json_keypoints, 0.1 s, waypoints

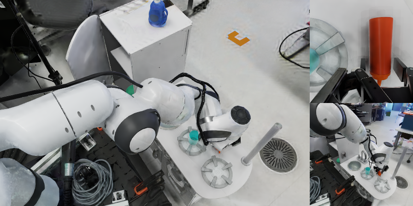R 698 -76 23, 7 8 -99, 82 -57 1, 50. Camera 225 -308 1113, 27 45 -86, 86 -51 0
{"arm": {"points": [690.4, -84.8, 142.2, 669.6, -55.5, 22.5, 726.9, -95.8, 23.2]}}

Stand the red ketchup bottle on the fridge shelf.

{"arm": {"points": [687.5, -90.1, 142.4, 670.8, -54.3, 23.8, 727.9, -94.4, 24.2]}}
